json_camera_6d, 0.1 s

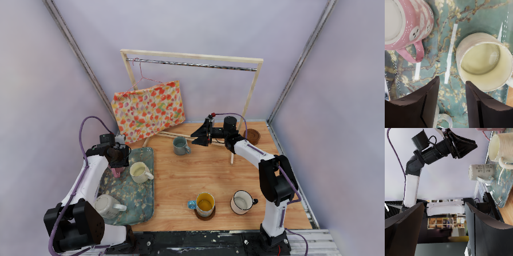R 6 49 747, -99 -3 11, 7 63 77, 55. L -359 189 796, -7 23 97, 99 -7 9, 36. Camera 873, -3 -66 -75
{"right": {"position": [0.006, 0.049, 0.747], "rotation": [0.089, -0.773, 0.628, 0.067, 0.633, 0.771], "gripper": 0.055}, "left": {"position": [-0.359, 0.189, 0.796], "rotation": [-0.092, -0.971, 0.222, 0.993, -0.074, 0.087], "gripper": 0.036}}

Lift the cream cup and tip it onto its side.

{"right": {"position": [0.006, 0.049, 0.747], "rotation": [0.090, -0.774, 0.627, 0.069, 0.633, 0.771], "gripper": 0.056}, "left": {"position": [-0.356, 0.194, 0.800], "rotation": [-0.106, -0.952, 0.287, 0.991, -0.076, 0.111], "gripper": 0.036}}
